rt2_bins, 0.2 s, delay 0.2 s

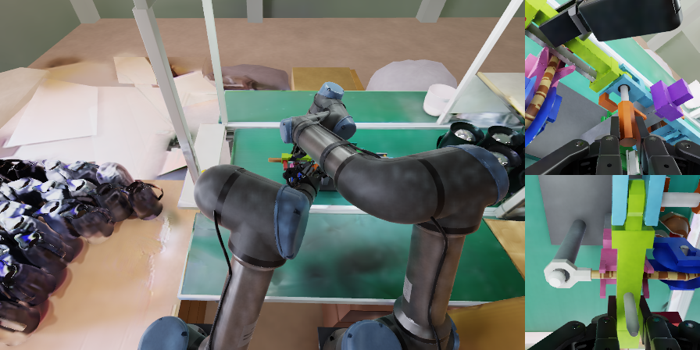R 652 -97 165, -2 33 -95, -100 -2 2, 19. L 581 -183 159, 87 -36 -34, -2 -71 70, 16. Camera -85 -1 914, 65 2 -76, 3 -100 -1

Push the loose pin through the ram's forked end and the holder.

0 128 128 128 128 128 128 255 129 128 128 128 128 128 255
